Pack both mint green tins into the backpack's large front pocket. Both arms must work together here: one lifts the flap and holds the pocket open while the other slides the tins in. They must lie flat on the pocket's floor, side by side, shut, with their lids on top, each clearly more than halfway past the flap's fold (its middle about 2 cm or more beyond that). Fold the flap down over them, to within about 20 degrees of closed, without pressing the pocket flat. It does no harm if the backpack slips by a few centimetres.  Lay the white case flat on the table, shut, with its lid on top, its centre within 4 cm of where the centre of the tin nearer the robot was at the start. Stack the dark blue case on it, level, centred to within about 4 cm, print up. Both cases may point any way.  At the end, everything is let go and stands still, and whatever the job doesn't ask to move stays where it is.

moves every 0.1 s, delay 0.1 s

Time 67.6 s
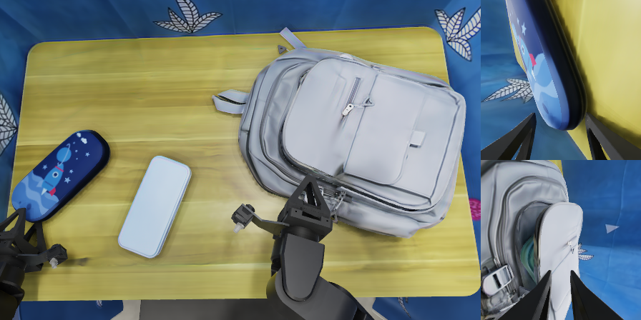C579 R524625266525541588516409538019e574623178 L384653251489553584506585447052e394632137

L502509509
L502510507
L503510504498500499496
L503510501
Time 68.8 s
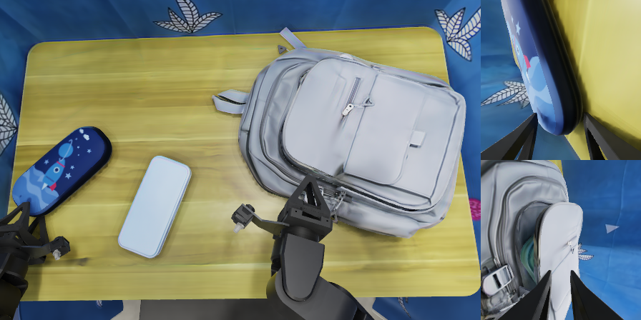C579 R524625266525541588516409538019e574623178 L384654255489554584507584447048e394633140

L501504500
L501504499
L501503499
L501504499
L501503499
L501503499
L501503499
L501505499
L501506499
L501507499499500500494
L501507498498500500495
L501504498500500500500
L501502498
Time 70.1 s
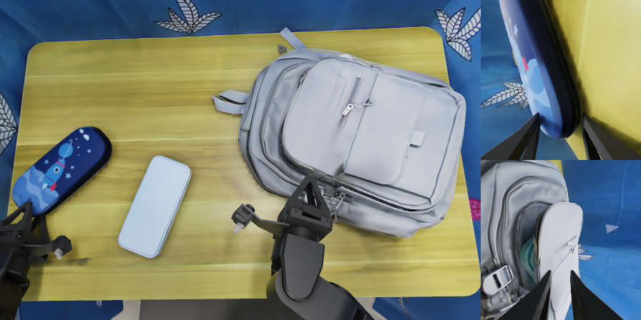C579 R524625266525541588516409538019e574623178 L384655255489553584506585447042e394633140

L501499497503500500500
L500494497505500500500
L500492495505500501494
L498489495506500501494
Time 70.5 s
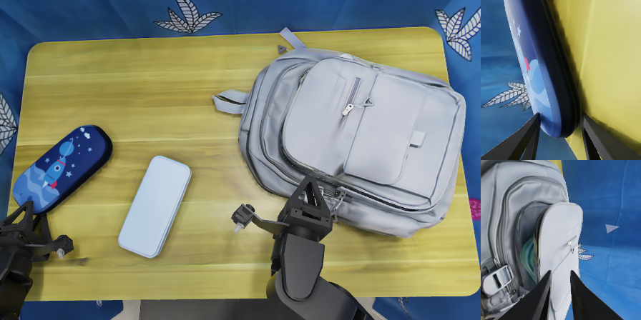C579 R524625266525541588516409538019e574623178 L385654255489549586506587451041e395633139

L498488496506499501495
L497488496504499501500
L498487497503499501464
L496484497503499502464
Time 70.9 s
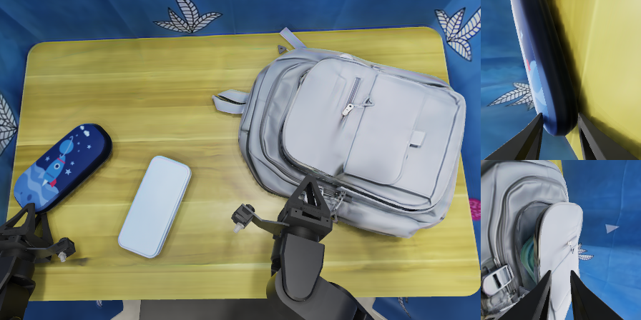C579 R524625266525541588516409538019e574623178 L386654255490546588506589454036e396633137

L496478498503500502466
L496471498503500501466
L495461499504500502466
L495452501505499502490
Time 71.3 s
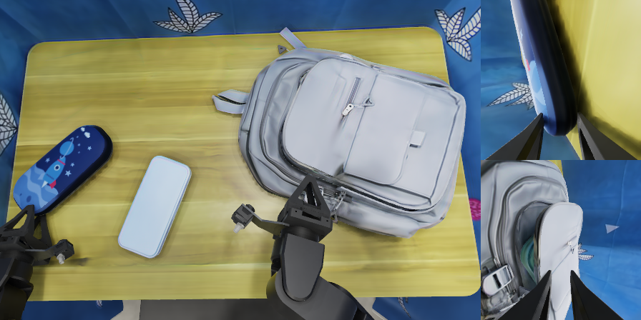C579 R524625266525541588516409538019e574623178 L386652253490550586507587450035e396633137

L495456503506500503490
L494462506508500503490
L495474504506500502490
L495479502505500502490
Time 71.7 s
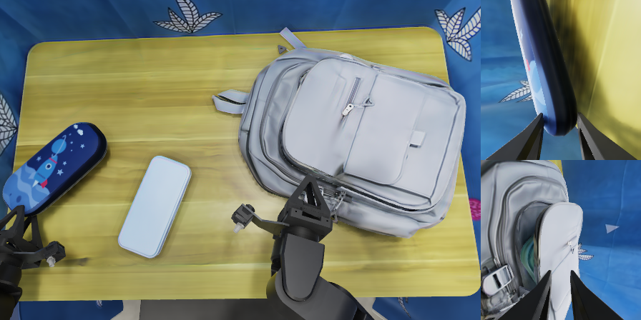C579 R524625266525541588516409538019e574623178 L386647253490549586507587451035e395633138

L496479502506500502490
L496479502506500502490
L497484500503500502490
L498491500
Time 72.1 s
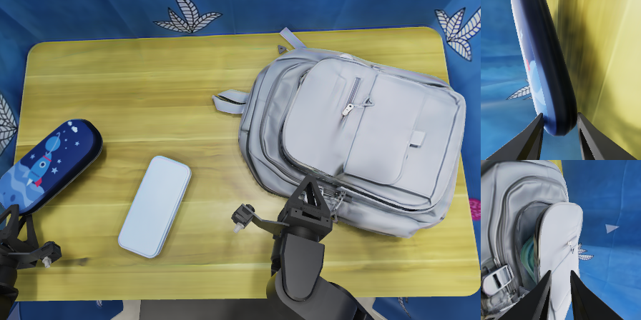C579 R524625266525541588516409538019e574623178 L386643254489546588506589454035e395632138

L499495500
L499498500
hold
hold
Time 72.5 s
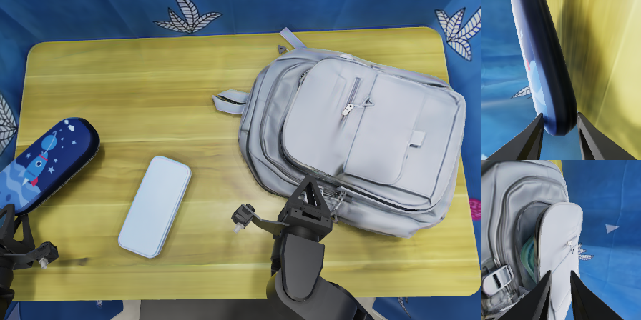C579 R524625266525541588516409538019e574623178 L385641254489545589505589455035e395632138

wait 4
L508500497
L516499493501501500490
L536499487502503500490
L551503481500504500490
L568503476500506500490
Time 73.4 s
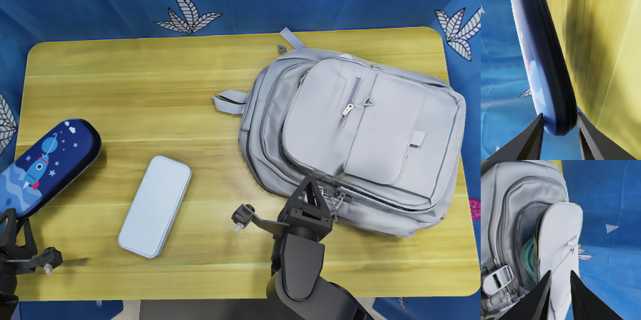C579 R524625266525541588516409538020e574623178 L391639251489543590503590457035e397632134

L573497474503506501490
L579497471502507500490
L579499470501506499490
L567504477502506499490
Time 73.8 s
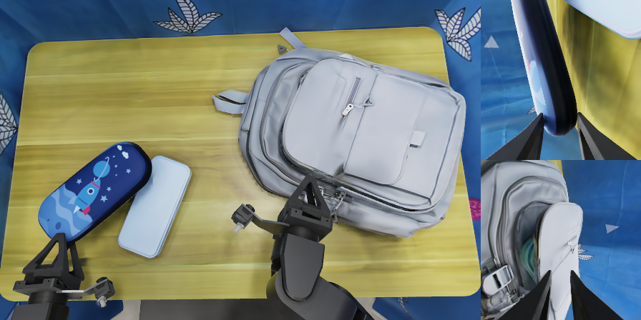C579 R524625266525541588516409538020e574623178 L416639240492540591496592460035e407629122

L556513481501505498490e511491482
L532528489499503499490e498495492
L518542493496503499490
L505541495495501501490
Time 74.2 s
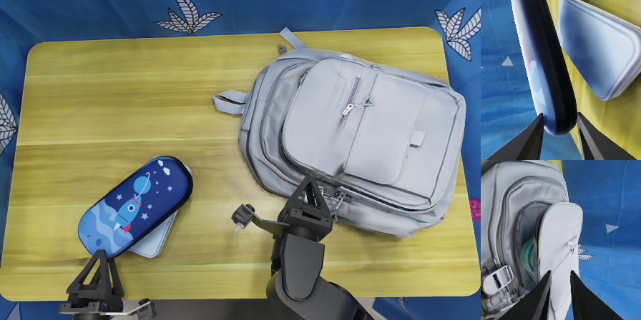C579 R524625266525541588516409538020e574623178 L432642234497534594497594466035e411626116

L504534495495501501490
L504522496496501500490e493500502
L504514497497501500490e493500502
L504505499498502501514
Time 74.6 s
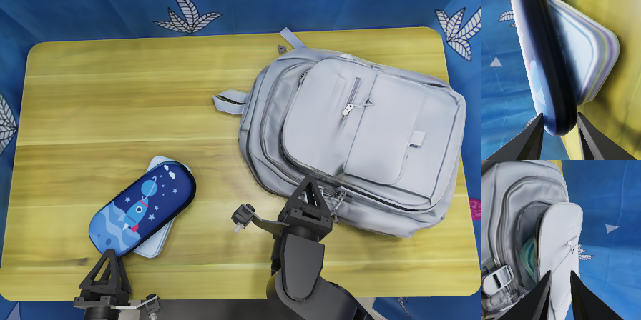C579 R524625266525541588516409538020e574623178 L431648233496537593496593463035e410626116

L507501501498501500514
L507501501499501500513
L507498502
L507501501
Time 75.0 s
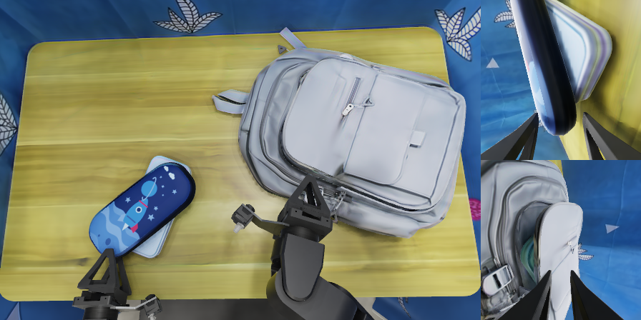C579 R524625266525541588516409538020e574623178 L431649233496538592495592461046e409626116

L507501501
L506501501
L506501501
L504501501
L503502501
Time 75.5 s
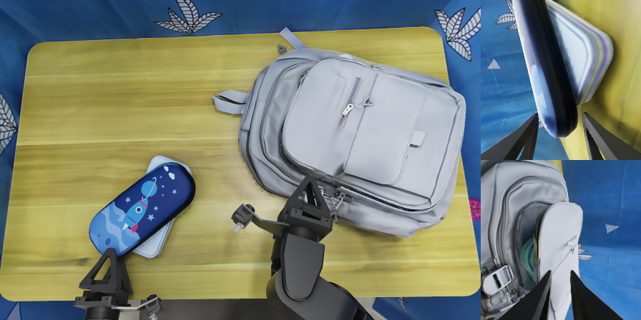C579 R524625266525541588516409538020e574623178 L432649233497538592496592462046e409626116

L502502500
L501503500
hold
hold
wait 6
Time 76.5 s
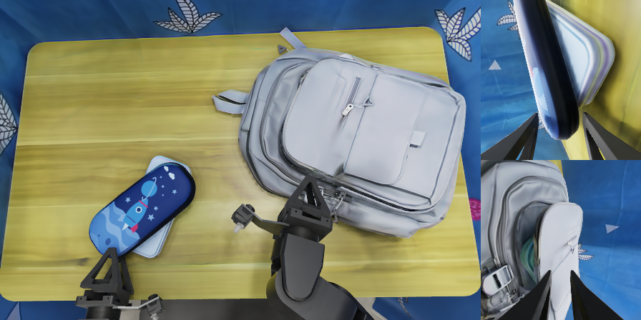C579 R524625266525541588516409538020e574623178 L433649233497538592495592462046e409626116

hold
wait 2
L501500490
L501500480
L502493470
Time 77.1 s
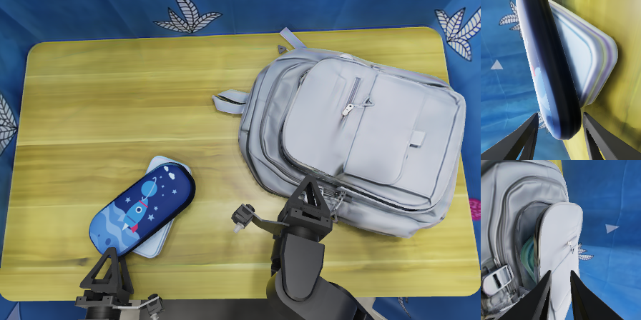C579 R524625266525541588516409538020e574623178 L433648232497536593495593463046e409624114

L502482467
L502461473
L501452476e490477476
L500464485e490485486
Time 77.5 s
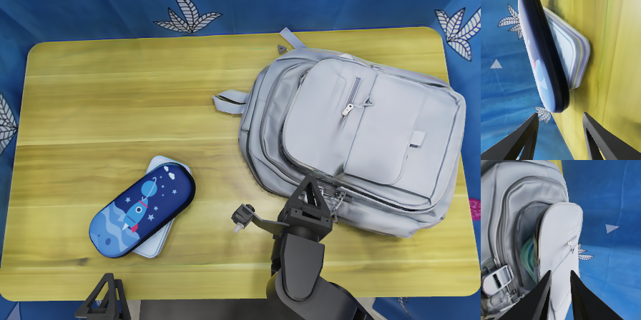C579 R524625266525541588516409538020e574623178 L434643221496540592495591460046e408618106

L500480494
L498493499
L499494499
L499494499
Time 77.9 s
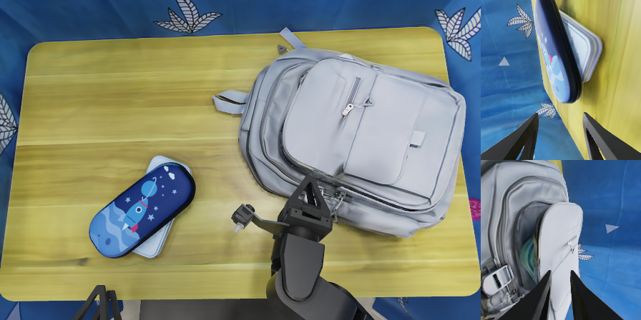C579 R524625266525541588516409538020e574623178 L434638219497539592496592461046e407615103

L499494499
L499495499
L499497499
hold
hold
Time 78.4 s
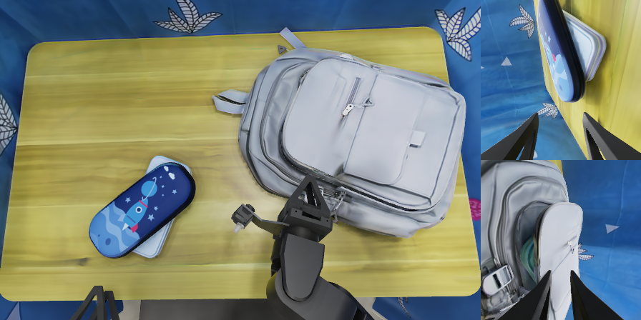C579 R524625266525541588516409538020e574623178 L433636219497538593495592462046e406615103

hold
hold
hold
hold
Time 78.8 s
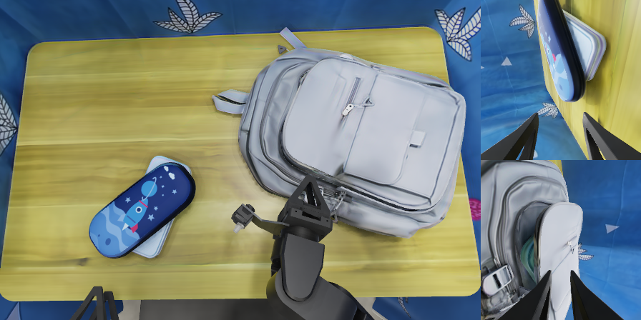C579 R524625266525541588516409538020e574623178 L433636219497538593495592462046e406615103

hold
hold
hold
hold
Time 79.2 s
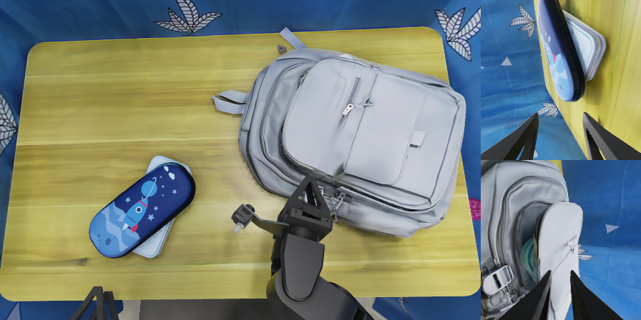C579 R524625266525541588516409538020e574623178 L433636219497538593495592462046e406615103

hold
hold
hold
hold
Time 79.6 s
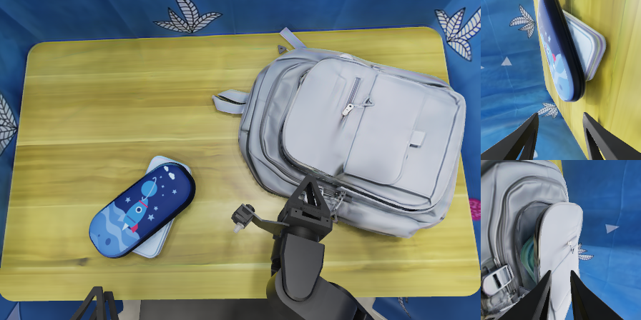C579 R524625266525541588516409538020e574623178 L433636219497538593495592462046e406615103

done
